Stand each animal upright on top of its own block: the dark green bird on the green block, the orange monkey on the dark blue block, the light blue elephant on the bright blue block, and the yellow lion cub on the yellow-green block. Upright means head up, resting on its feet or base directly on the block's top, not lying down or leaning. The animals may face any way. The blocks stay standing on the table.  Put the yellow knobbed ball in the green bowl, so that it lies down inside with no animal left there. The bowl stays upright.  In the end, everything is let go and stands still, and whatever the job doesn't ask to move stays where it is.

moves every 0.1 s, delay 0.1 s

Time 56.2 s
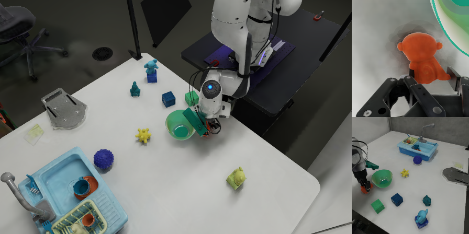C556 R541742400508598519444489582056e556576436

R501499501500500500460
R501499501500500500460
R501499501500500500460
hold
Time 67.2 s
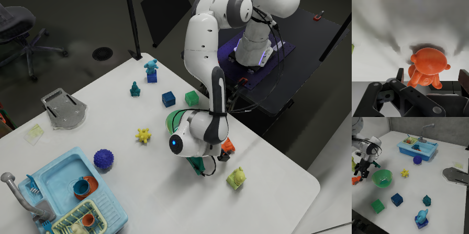C556 R558741369564570533451504587088e538612431

R500506503500501503500
R500506503500501503500
R501506502500500503500
R502505502500500503460
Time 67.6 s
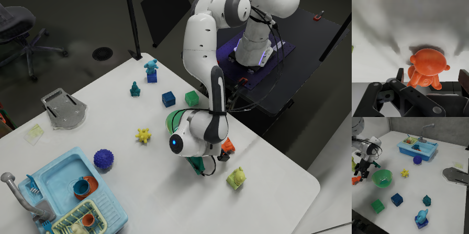C556 R558742369563570532451504587088e537612432

R501503501500500502460
R500502501500500501460
R499500501500500500460
R498499501500500500460
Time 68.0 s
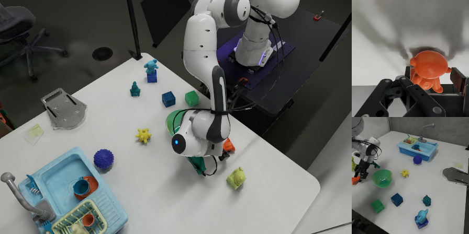C556 R559743370562571532451503587063e537612432

R499499500500500500460
R500499500500500500460
R500500500500500500460
R500500500500500500460
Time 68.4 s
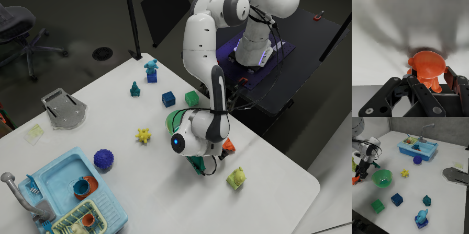C556 R558743370562571532452503587049e537612433

R500500500500500500460
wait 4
R500492500
R500483500
R499473501501502506490
R498464503503505511490
R495458508505507518490
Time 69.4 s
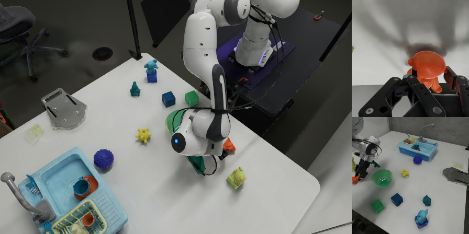C556 R558741369561573531453502588049e538609433

R492455514506509522490
R487456522507509524490
R482458529508509526490
R476461535508509527490
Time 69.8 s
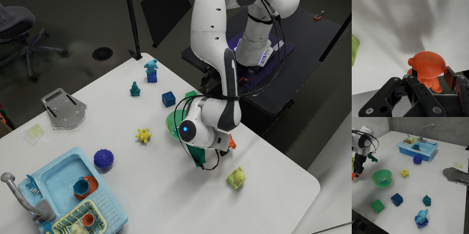C556 R556730369550581529463490592048e542594436

R472463538508509528490
R469464540508509528490
R467465542508509528490
R466467541507509527490
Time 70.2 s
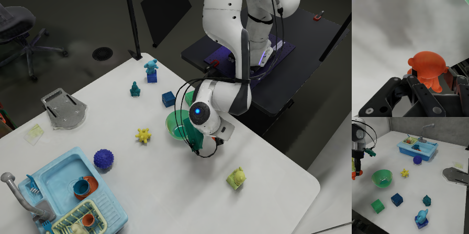C556 R548721378531589532476474594048e550579440

R466469541506509525490
R474475533504507520490
R474477532504507519490
R472478533505507520490
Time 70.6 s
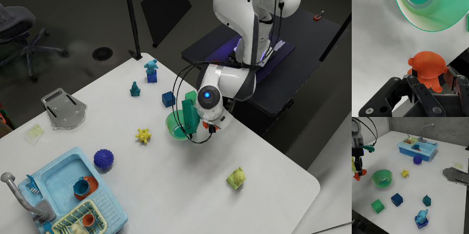C556 R539714388514592536491465593048e558568444

R475481528504506518490
R473481529504506518490
R471481531504507519490
R473483528504506518490
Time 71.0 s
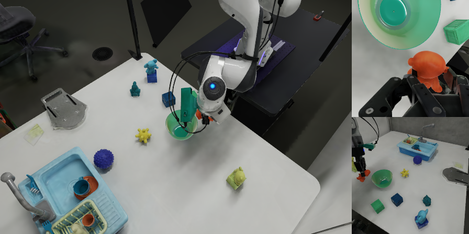C556 R532710397501592540504460592048e563564447

R472483530504506519490
R470484531504507520490
R474485527503506517490
R472486528503507518490
